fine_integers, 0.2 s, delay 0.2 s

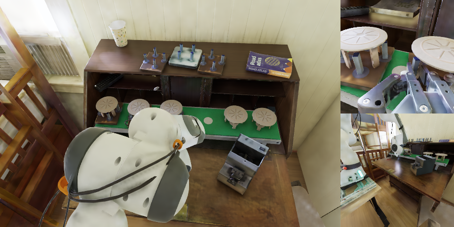R 638 -176 128, 94 17 -29, 17 -98 0, 17. Camera -18 -202 947, 64 -1 -77, -6 -100 -4
63840,-17615,12833,-24311,-2129,-18110,1737

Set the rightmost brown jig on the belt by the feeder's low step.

64100,-17552,15422,-23810,-2158,-18582,28
